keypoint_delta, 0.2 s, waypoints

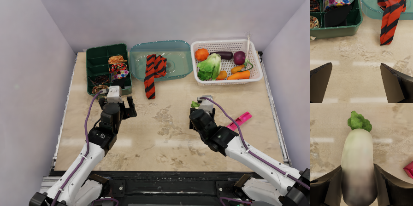R 187 805 251, 4 68 73, 100 -4 -1, 50. L -159 761 307, 5 48 87, 99 -13 1, 86. Camera 921, -2 92 38, 100 2 0

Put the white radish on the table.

R465508494557482515475487509 L500500500
